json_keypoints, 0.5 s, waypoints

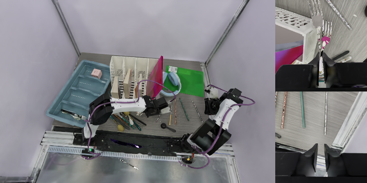R 199 -429 144, 39 13 -91, 30 -95 -1, 17. L 203 -67 75, 34 -20 -92, -93 -23 -30, 7. Camera -185 -2 978, 51 2 -86, 7 -100 2
{"right": {"points": [152.6, -444.9, 253.7, 193.5, -411.4, 144.3, 204.6, -447.2, 143.9]}, "left": {"points": [162.2, -42.3, 185.0, 191.2, -69.8, 71.1, 215.8, -63.7, 79.0]}}

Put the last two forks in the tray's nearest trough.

{"right": {"points": [150.8, -446.5, 251.8, 191.5, -412.6, 142.5, 202.9, -449.2, 142.1]}, "left": {"points": [159.5, -43.0, 200.8, 193.2, -73.9, 89.4, 211.7, -69.3, 95.5]}}
